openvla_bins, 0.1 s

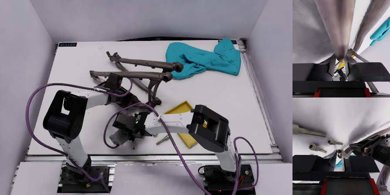R -38 112 992, -17 7 98, -62 -78 -6, 17. L -52 29 1056, 45 11 89, 50 -85 -14, 30. Camera 953, -2 -51 -86

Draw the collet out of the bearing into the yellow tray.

131 127 121 127 132 129 0 128 128 128 128 128 128 0
